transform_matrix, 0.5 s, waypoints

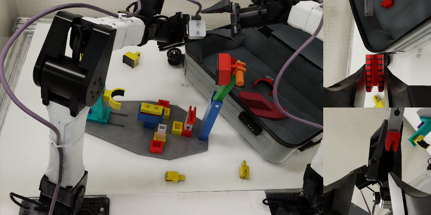R 437 -49 264, 25 87 -42, -72 -13 -68, 51. L 447 11 190, 40 -81 -42, -80 -9 -60, 21. Camera -252 190 710, 63 -15 -76, -8 -99 13
right matrix: 0.648 -0.720 0.250 0.437 -0.477 -0.127 0.870 -0.049 -0.594 -0.683 -0.425 0.264; gripper: 0.051
left matrix: -0.451 -0.796 0.404 0.447 -0.575 -0.087 -0.814 0.011 0.682 -0.600 -0.418 0.190; gripper: 0.021

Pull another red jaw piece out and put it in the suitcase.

right matrix: 0.654 -0.715 0.248 0.435 -0.471 -0.127 0.873 -0.049 -0.592 -0.687 -0.420 0.268; gripper: 0.050
left matrix: -0.513 -0.728 0.454 0.452 -0.549 -0.128 -0.826 0.006 0.660 -0.673 -0.334 0.226; gripper: 0.000
